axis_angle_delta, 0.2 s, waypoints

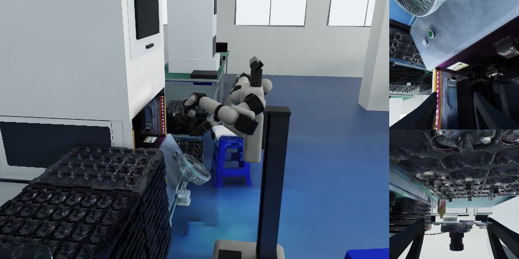R 361 -483 -86, 76 -7 -64, 10 100 1, 68. L 359 151 188, 42 -48 -77, 78 63 4, 39. Camera 66 1790 782, 13 -93 -34, -99 -13 0

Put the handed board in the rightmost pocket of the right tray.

right position: 0.0 -2.7 -0.9; rotation: 0.81 -0.11 -0.58 0.7; gripper: 5.2
left position: -0.5 0.8 0.2; rotation: -0.20 0.19 0.96 2.1; gripper: 4.0
